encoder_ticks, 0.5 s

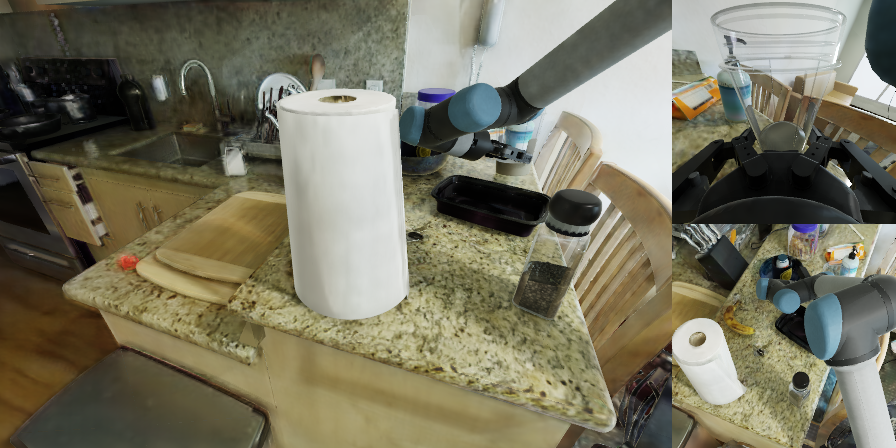R joints -179 -43 85 -102 -157 112, 644 -79 78, -17 -93 -34, -98 12 16, 79. Camera 136 606 355, 78 -34 -52, -41 -91 -3
15,1554,3015,885,260,3318,79

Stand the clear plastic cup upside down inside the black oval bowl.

52,1571,2820,1370,328,2993,39
